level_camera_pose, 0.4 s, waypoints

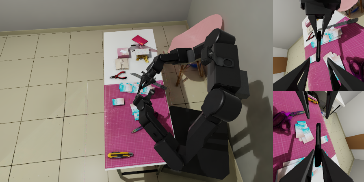R 31 1081 715, -59 59 -55, -79 -57 23, 19. L 20 1057 614, -21 57 80, 79 57 -20, 47. Camera 1223, 0 85 53, 100 0 0
R508770429441559445421443523019 L505764404479557580579557480047

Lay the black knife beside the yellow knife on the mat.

R508770429441559445421443523000 L502772413480556580579557480048
